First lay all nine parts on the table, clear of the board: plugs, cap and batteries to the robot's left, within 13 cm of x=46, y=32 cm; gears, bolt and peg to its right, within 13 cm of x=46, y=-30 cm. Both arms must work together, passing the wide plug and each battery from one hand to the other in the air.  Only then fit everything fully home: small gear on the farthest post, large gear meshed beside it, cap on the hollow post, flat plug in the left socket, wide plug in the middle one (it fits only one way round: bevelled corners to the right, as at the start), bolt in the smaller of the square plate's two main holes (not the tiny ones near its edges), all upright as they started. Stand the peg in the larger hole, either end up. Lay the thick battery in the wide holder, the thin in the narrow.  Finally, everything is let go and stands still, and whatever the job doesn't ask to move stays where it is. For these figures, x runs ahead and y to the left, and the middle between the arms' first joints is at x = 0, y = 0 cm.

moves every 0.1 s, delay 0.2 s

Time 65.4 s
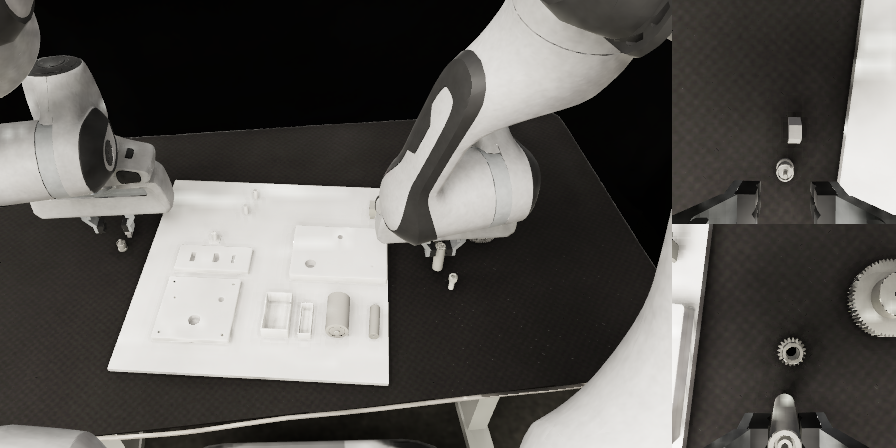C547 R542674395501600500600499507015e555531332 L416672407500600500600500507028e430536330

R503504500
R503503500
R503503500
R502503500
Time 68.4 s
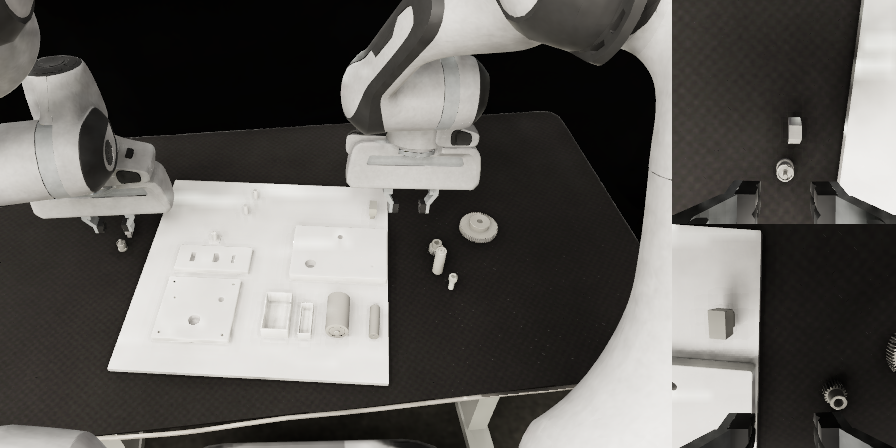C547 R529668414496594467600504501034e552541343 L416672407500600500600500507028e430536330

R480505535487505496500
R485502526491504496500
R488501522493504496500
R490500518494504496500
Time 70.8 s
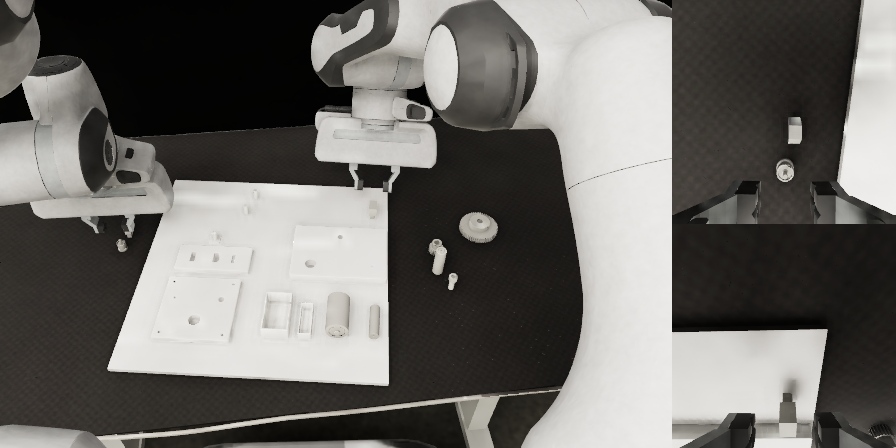C547 R518674430495584446600501492034e547569359 L416672407500600500600500507028e430536330

hold
hold
hold
hold
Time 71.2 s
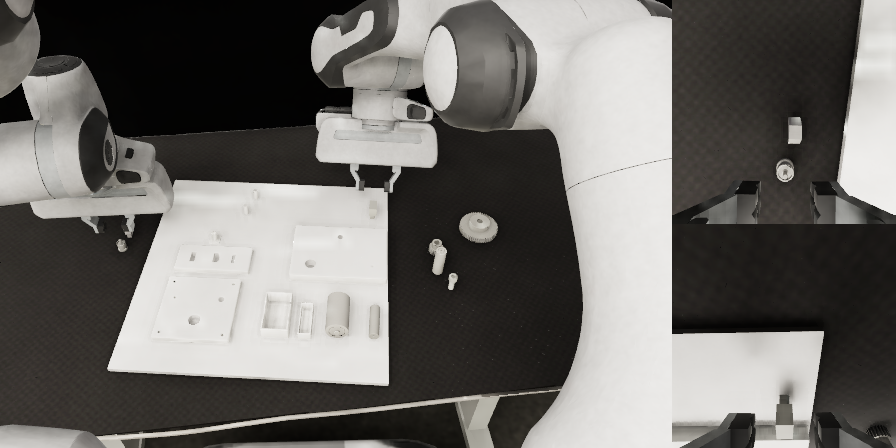C547 R518674430496584446600500493034e547569359 L416672407500600500600500507028e430536330

hold
R500503496
R500507492
R499509490
R499510489
R499511490
R499511491
R500511491
R500510492
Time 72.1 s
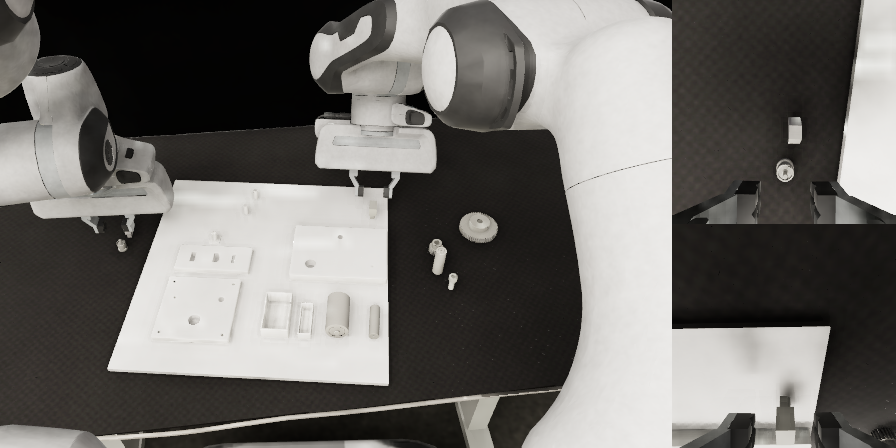C547 R518676428496583445600500493034e547569359 L416672407500600500600500507028e430536330

R500509493
R500507494
R500506495
R500505495
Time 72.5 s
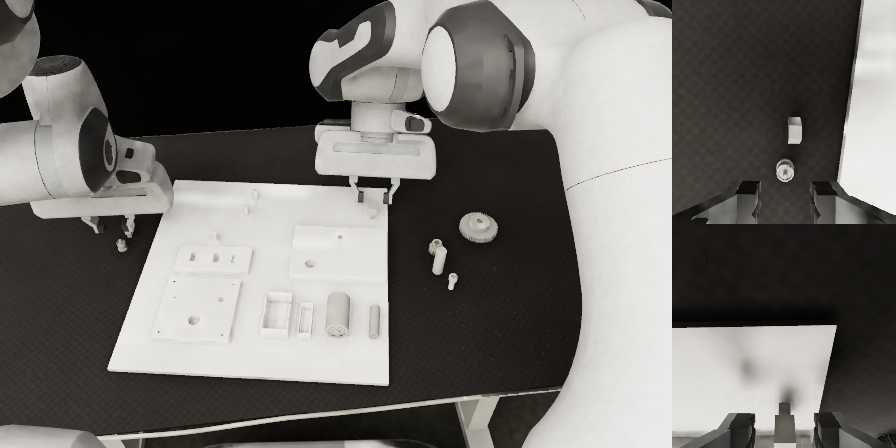C547 R518678427496583445600500493034e547569359 L416672407500600500600500507028e430536330

R499504496
R499504496
R499503496
R500503496
R500502496
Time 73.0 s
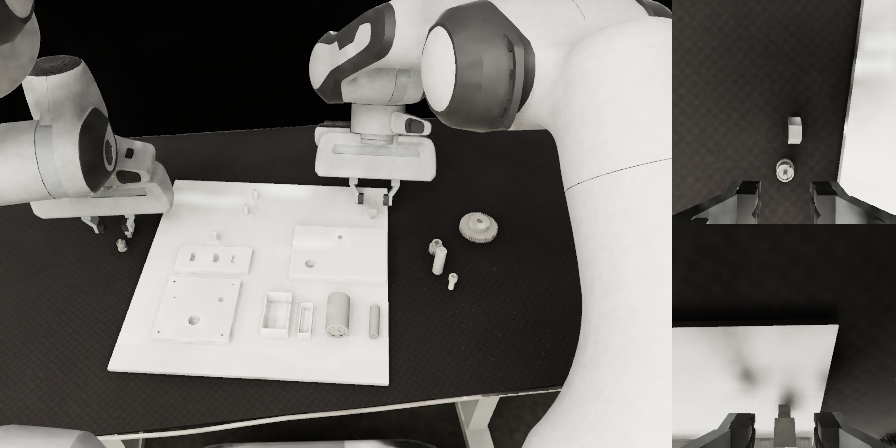C547 R518678427496583445600500493034e547569359 L416672407500600500600500507028e430536330

R500500496
R500497498
R500496499
R500495499
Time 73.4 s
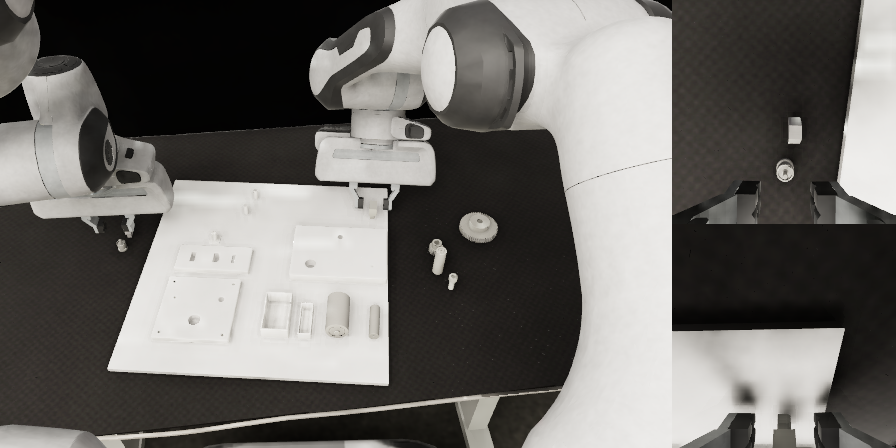C547 R518680426496584446600500493034e547568358 L416672407500600500600500507028e430536330

R499497499
R499499499
hold
hold
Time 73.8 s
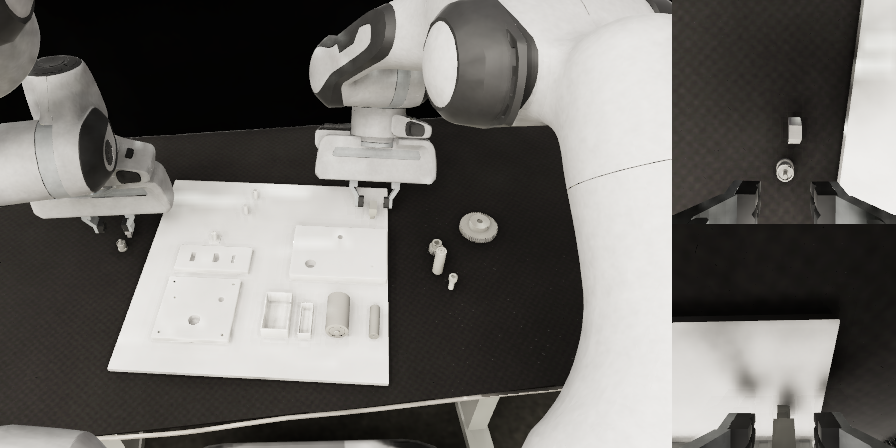C547 R518679425496584446600500493034e547567358 L416672407500600500600500507028e430536330

hold
hold
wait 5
R500501501500501500466 L513495500502506499500
R500501501500501500466 L526490499505513498500
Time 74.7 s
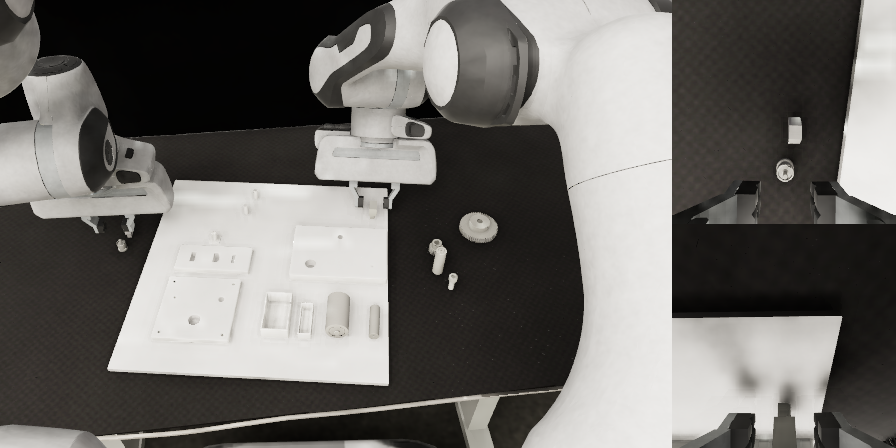C547 R518679425496584446600500493034e547567358 L416672407500600500600500507028e430536330

R500501501500500500483 L539485498508519497500
R499501501499500500489 L547480496510521496500
R499501501499500500489 L534482492508515497500
R499501501499500500489 L532480489508515497500
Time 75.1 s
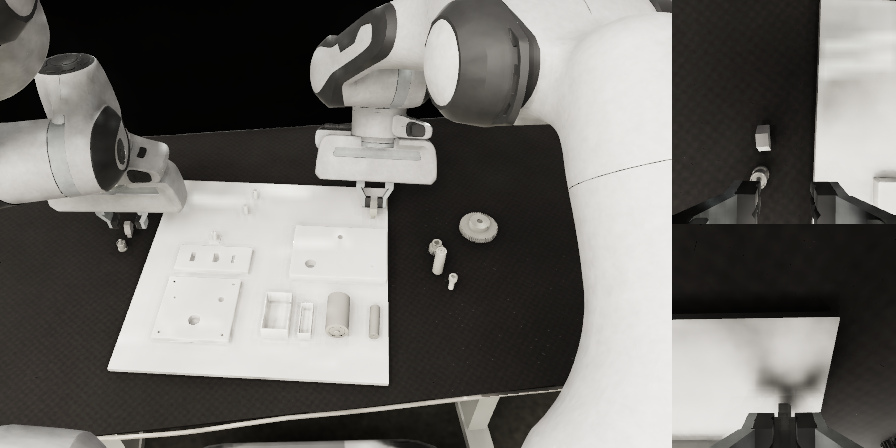C547 R518679425496584446600500493011e547567358 L423671408502600503600498494028e431536330

L532479489509517496500
L524483489508514497500
R497490500499501500490 L529482489508515496500
R495478499 L533481489509516496500
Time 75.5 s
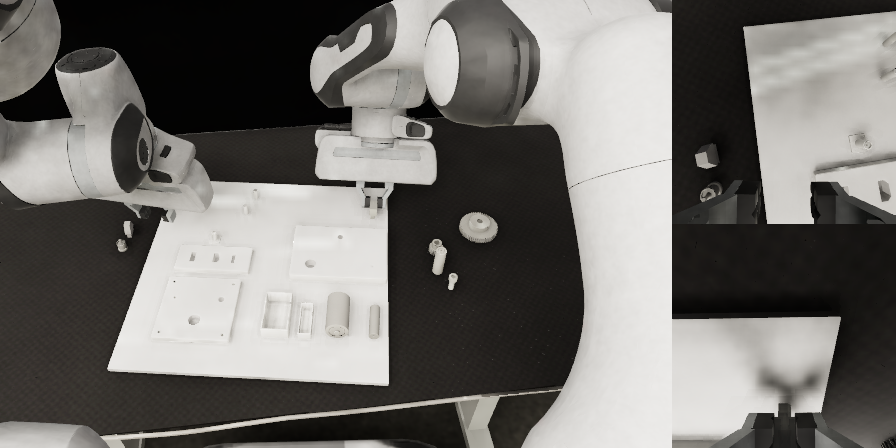C547 R518679425496584446600501493011e547567358 L435667408506599509597496476028e432533326

R495478499 L526485490507512496500
R485474494498509500490 L530483489508514496500
R475473488497517500490 L533482489509516496500
R479478487497515499490 L525485490508512497500
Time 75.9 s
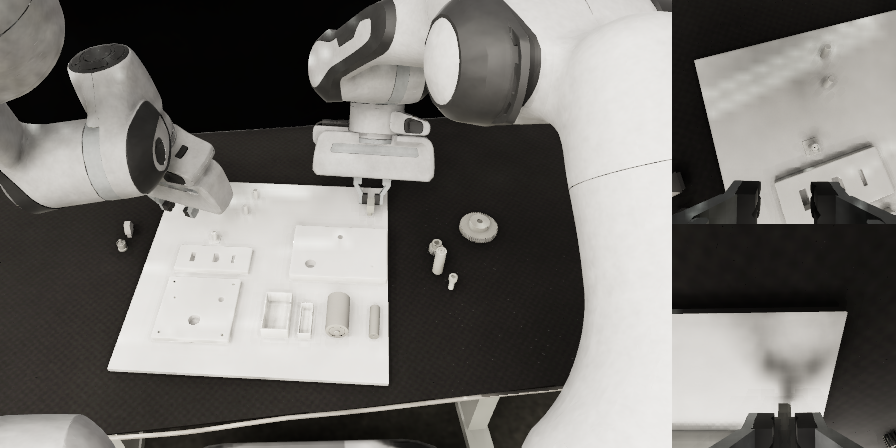C547 R516677426494584445600502492011e547566358 L444663408512598514592495460028e431531324

R476478482496518499490 L528483489508513497500
R472478478495521499490 L531482489509516497500
R479481480496517498490 L524485490507512498500
R476481479497518498490 L527484490508514498500
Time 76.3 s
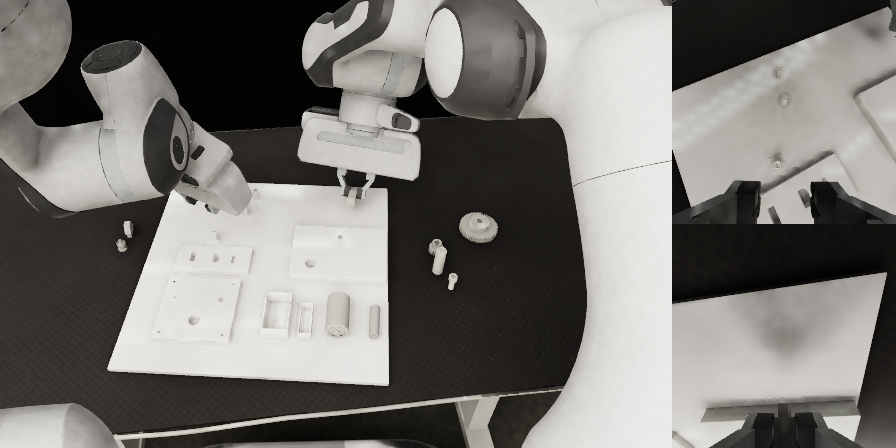C547 R508672424483581444597504476011e547564357 L454659408518597518584495446028e430529322

R471480478497521498490 L530483490509515497500
R478483480498517498490 L523486490507512498500
R476482478497519498490 L525485490507513498505
R473480476497521498490 L526485490508514498505
